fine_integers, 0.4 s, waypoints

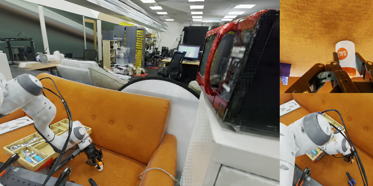R 502 -91 27, -15 -62 -77, 99 -16 -6, 30. Camera -134 -465 838, 92 19 -35, 22 -97 6
50206,-9058,2698,19865,17275,-7727,3045

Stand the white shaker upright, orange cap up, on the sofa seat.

50570,-8622,2284,19788,17321,-7700,0
